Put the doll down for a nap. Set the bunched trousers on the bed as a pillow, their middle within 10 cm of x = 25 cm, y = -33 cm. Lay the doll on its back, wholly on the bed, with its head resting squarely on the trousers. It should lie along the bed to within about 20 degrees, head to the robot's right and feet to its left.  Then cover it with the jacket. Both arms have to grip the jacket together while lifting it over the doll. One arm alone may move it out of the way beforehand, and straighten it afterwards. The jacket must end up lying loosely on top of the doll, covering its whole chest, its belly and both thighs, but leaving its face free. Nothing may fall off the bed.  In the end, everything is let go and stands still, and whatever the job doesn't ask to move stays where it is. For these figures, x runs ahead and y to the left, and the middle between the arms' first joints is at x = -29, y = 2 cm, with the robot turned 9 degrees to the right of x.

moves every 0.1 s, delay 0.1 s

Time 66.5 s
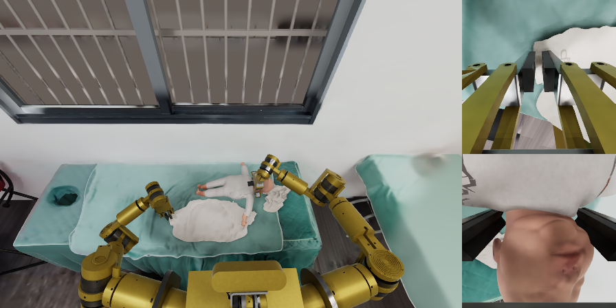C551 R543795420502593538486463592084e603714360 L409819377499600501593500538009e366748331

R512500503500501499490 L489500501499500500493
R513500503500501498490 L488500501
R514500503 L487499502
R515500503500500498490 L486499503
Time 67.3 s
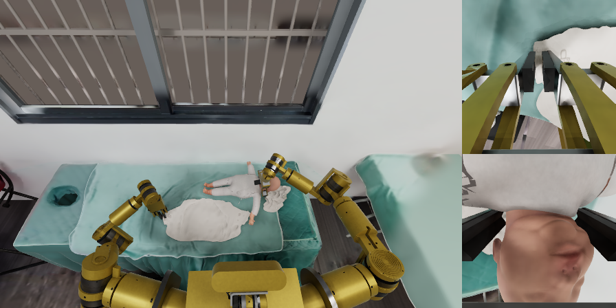C551 R553795422506593538485464592084e610714362 L399819378500600500593500537009e360746329

R511504503 L489500501
R510507502 L487499502
R511508502500501499490 L486499502
R510508502 L487500502
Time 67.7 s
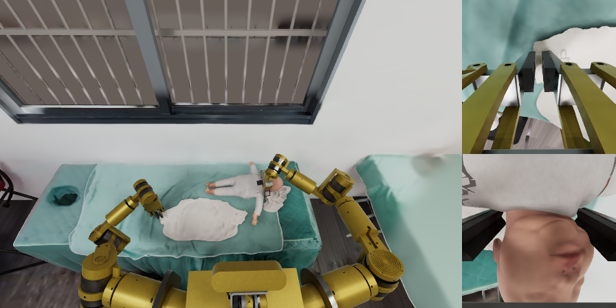C551 R558798423507592538485463592084e614715362 L394819379500600500593500537009e357745328

R509507501 L488500502
R509507501 L489500501500501500493
R508506502 L490500501
R506505501500500499490 L491500501
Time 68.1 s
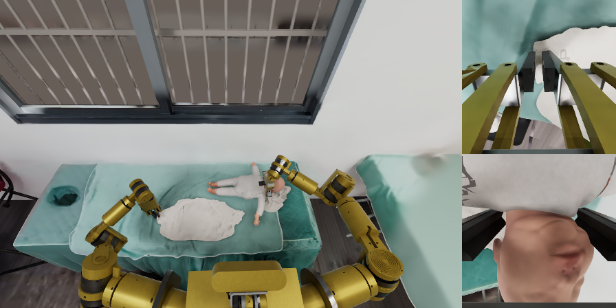C551 R561800424507592538485463592084e616716362 L390819379500600500593500536009e355744327

R506504501 L493500501
R503503501 L496500501
R502503501 L497499501
R500505500 L496499500
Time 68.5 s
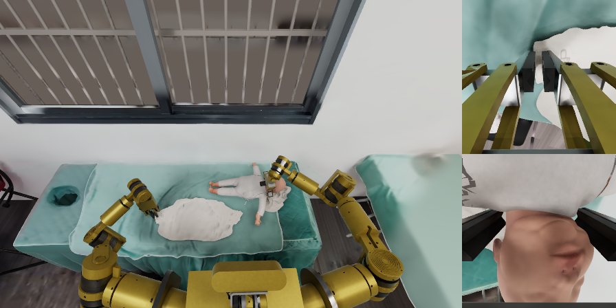C551 R562802424508592538485463592084e617717362 L388819380499600500593500536009e353743326

R500505500 L495500500
R500505499 L496500501
R500504500 L497500501
R500504500 L497500501
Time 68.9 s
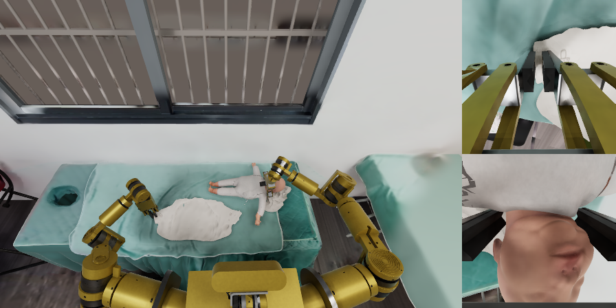C551 R562803424508592538485463592084e617718361 L386819380499600500593501536009e353743325

R500504500500500501490 L497500500
R501504500 L497499500
R501504499 L497499500
R501503500 L498500501
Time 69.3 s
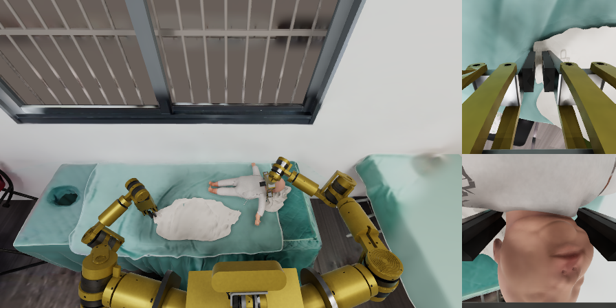C551 R562804425507592539485462591084e617718361 L385819380499600500593500536009e352743325

R500503500 L498500501
R500503499 L498500500
R500503499 L498500500
R501503499 L498500500
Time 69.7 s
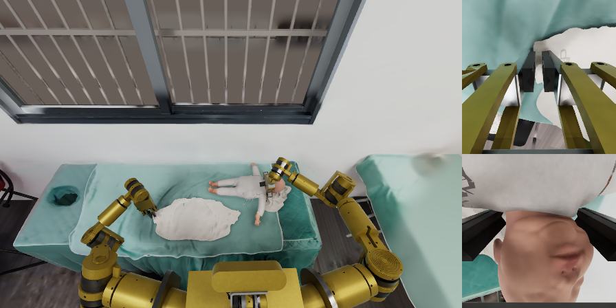C551 R562805425507592539486462591084e617719361 L384819380499600500593500536009e352743325

R501504499 L498500500
R500503500 L498500501
R500502500 L498499501
R500502500 L498499500
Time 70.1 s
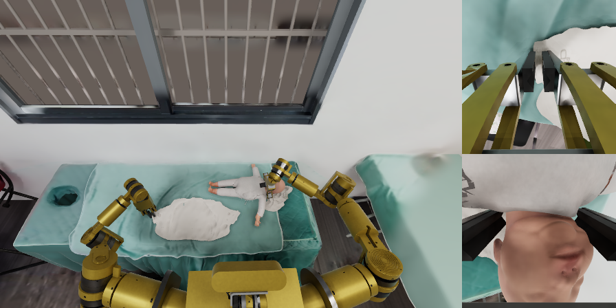C551 R562806424507592538486463592083e618720361 L384819380499600500593500536009e351743325

R500502500500500501490
hold
hold
hold
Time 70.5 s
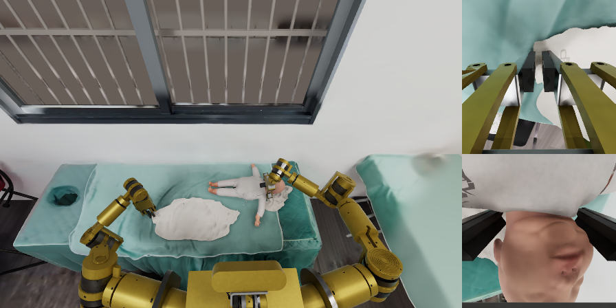C551 R562807425506592539486463592083e618720361 L383819380499600500593500537009e351742325

hold
R500501500500500500514
R500500500500500500509
R500500500499499500508
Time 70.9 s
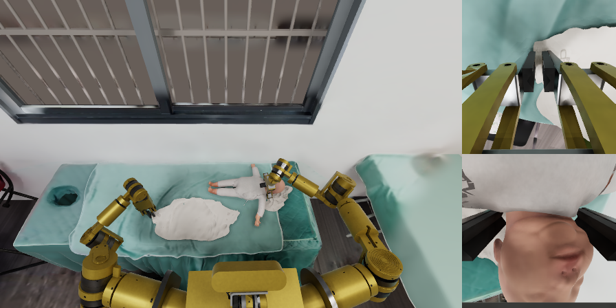C551 R562807424506592538486463592087e618720361 L383819380499600500593500537009e351742325

hold
hold
hold
hold
R500498498496501499500
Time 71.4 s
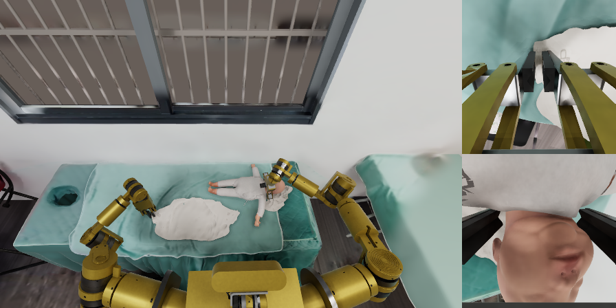C551 R562807424506592538485463592090e616719361 L383819380499600500593500537009e351742325

R500496497491501498500
R498493497487501497500
R497491496485502496500
R493487496491502498500
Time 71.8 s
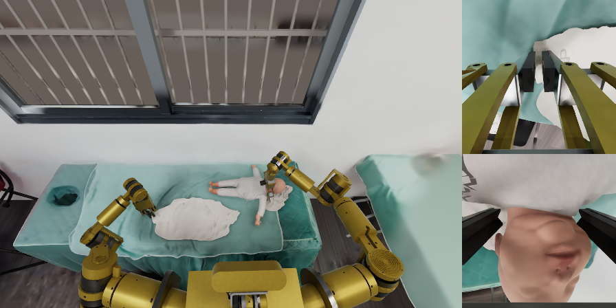C551 R564806423512597521486481597090e608714361 L383819380499600500593500537009e351742325

R491484496
R496484498
R498485498
R498485498
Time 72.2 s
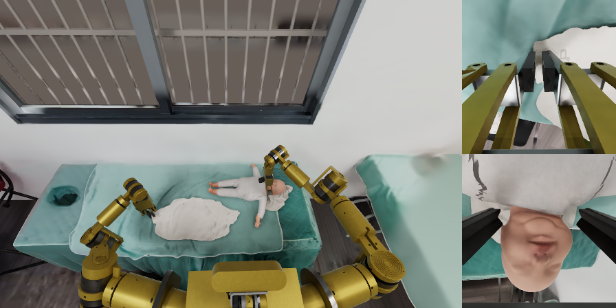C551 R562799421513597519486483598090e602708361 L383819380499600500593500537009e351742325

R498485498
R498486498
R498486498
R498485498
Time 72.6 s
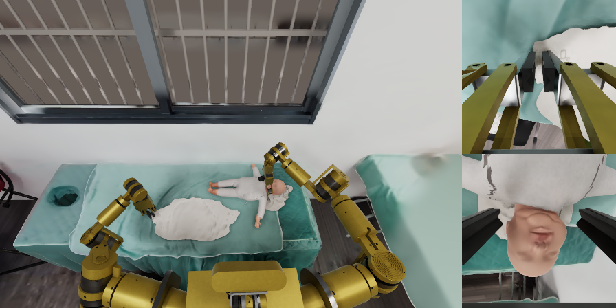C551 R561794420513597519486483598090e602706361 L383819380499600500593500537009e351742325

R498485499
R498485499
R497485498
R497485498
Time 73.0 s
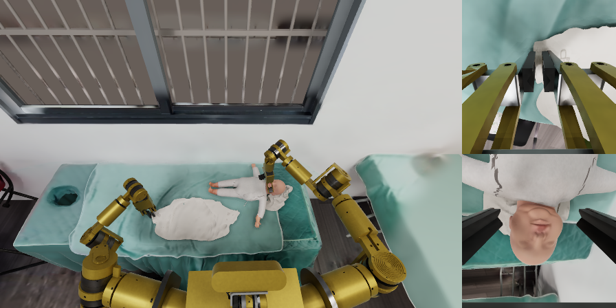C551 R561788420513597519486483598090e602703362 L383819380499600500593500537009e351742325

R498486498
R498490499
R498490498
R498487497
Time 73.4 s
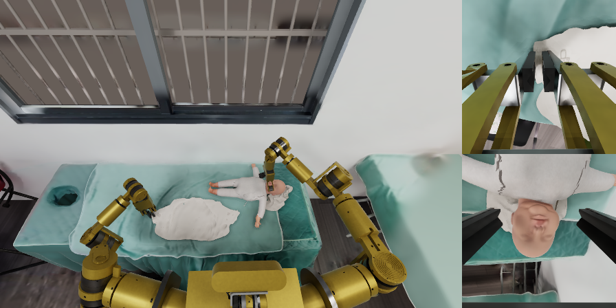C551 R560784419513597519487483598090e602700362 L383819380499600500593500537009e351742325

R498485498
R498486498
R498492499
R499497500
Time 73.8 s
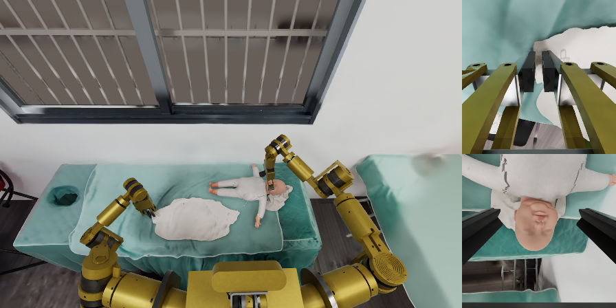C551 R560779418513597519487483598090e602698362 L383819380499600500593500537009e351742325

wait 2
R499500500e498499500
R498501500500501500500e498499500
R496501500501503501500e498500499
R494501499502505501500e498500499
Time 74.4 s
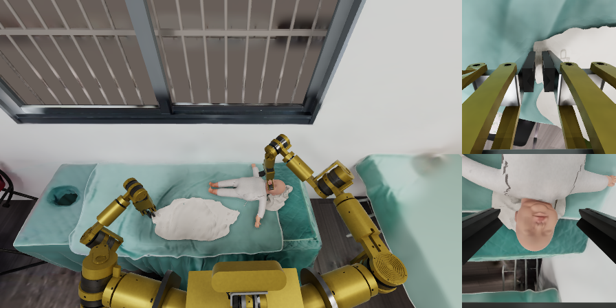C551 R559779418513597519489483598090e601698362 L383819380499600500593500537009e351742325

R493502499502506501500e497500499
R491502499503507502500e496500499
R489502498503509502500e496501499
R488503498503510502500e494501498
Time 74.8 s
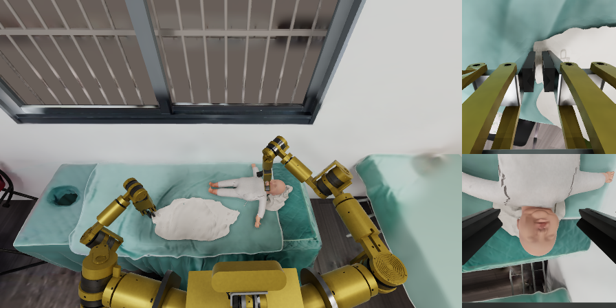C551 R555779417512597521501478598090e600698361 L383819380499600500593500537009e351742325

R485504497504511503500e495501498
R485505496505511503500e497501499
R485505495504512504500e496501499
R484505495504513504500e495501498
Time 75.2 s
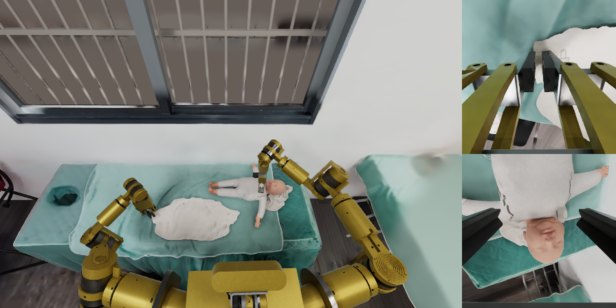C551 R549781416512596525521473594090e597698360 L383819380499600500593500537009e351742325

R483505494505514505500e494501498
R481506492505514505500e494501498
R482507492504514505500e493501497
R481507490504514506500e493501497
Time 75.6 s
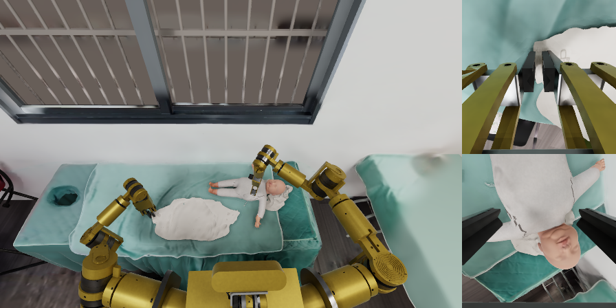C551 R542783413510595530545469584090e595698360 L383819380499600500593500537009e351742325

R481507489504515506500e494501498
R482508489504515506500e493501497
R481509488504515507500e493501497
R482509487504515507500e494501498
